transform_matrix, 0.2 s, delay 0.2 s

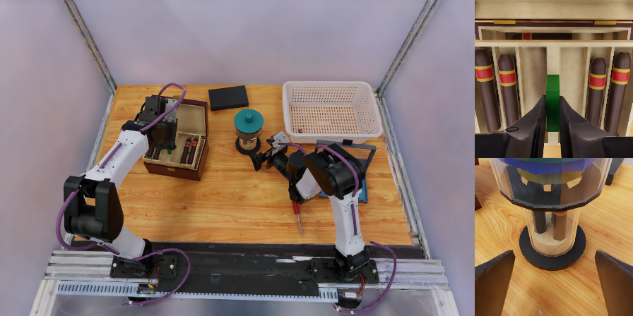R 417 -54 57, 77 64 -3, 64 -77 0, 84. L 377 249 136, 57 -9 -82, -15 -99 0, 12. Camera -167 0 976, 50 3 -86, 2 -100 -2
right matrix: 0.022 0.641 0.767 0.417 0.013 -0.768 0.641 -0.054 1.000 -0.004 -0.025 0.057; gripper: 0.084
left matrix: 0.810 -0.149 0.567 0.377 -0.121 -0.989 -0.086 0.249 0.573 0.001 -0.819 0.136; gripper: 0.012

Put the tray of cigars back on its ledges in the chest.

right gripper: 0.085
left matrix: 0.810 -0.151 0.567 0.391 -0.121 -0.989 -0.090 0.247 0.574 0.005 -0.819 0.122; gripper: 0.000
